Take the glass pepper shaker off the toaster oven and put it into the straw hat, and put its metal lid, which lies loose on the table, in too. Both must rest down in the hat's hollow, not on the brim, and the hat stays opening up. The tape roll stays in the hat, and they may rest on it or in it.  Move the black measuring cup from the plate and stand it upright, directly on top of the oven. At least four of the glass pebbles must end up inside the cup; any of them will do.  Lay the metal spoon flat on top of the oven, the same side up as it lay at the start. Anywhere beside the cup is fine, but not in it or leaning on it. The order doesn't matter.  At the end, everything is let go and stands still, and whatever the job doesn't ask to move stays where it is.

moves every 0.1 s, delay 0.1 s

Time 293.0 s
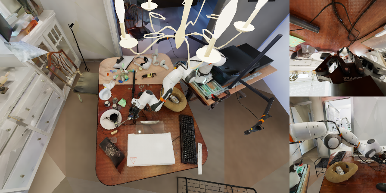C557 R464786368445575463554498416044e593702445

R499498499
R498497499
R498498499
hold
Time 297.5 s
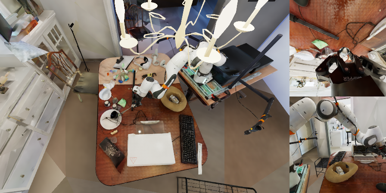C557 R474765394456588481547504412044e595657449

R502496522510501502490
R503497517508501501490
R503498515507502501490
R502498514507502501490
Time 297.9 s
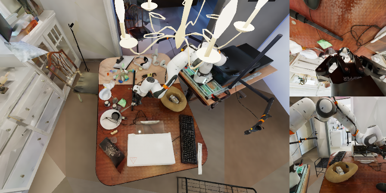C557 R474765399455588488547512413044e597656446

R502498514507501502490
R501498514507501502490
R500498514507501502490
R500498513506501502490
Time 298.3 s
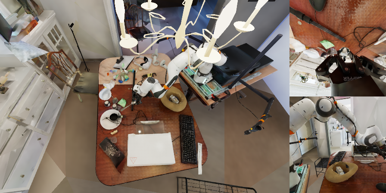C557 R473765402453588493547518413044e598655445

R500498510505501502490
R501499507503501501490
R501499504
R501499503
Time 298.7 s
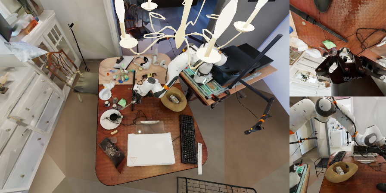C557 R473765404452588495547521414044e598655444

R501499503
R501499503
R501499502
R501499501
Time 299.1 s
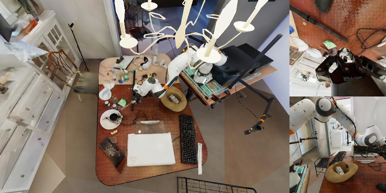C557 R473765404452587496546522414044e599655444

hold
hold
hold
hold
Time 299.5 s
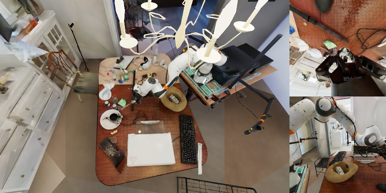C557 R473765404451587497546522414044e599655443

hold
R503507496497502500490
R506514492494504500490
R508523487490506500490
R509530482487506500490
R508535480485507499490
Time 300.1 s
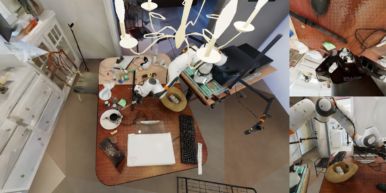C557 R476768402452587494542517411044e599656443

R505537481484508499490
R502536485484508500490
R499535487486507501490
R497533490489505503490
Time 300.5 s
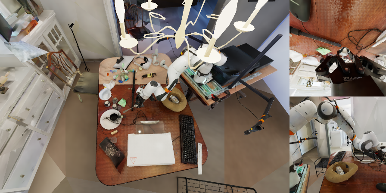C557 R479777398452587487537506407044e597660443

R495531492492503505490
R494527490493502505490
R494524488494502505490
R493517484495502503490
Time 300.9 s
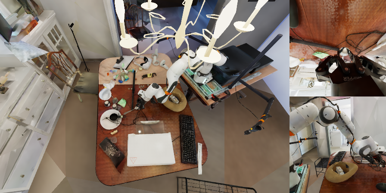C557 R481784396450585483535502406044e595665443

R492511480496502503490
R492506477497502502490
R492503476497502502490
R492501482498502502490
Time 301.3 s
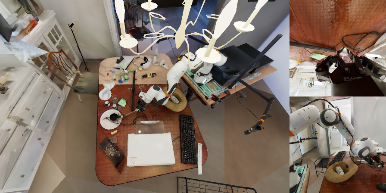C557 R482786391449584481534500406044e595668441

R492500489
R491499496
R490498499
R490496500
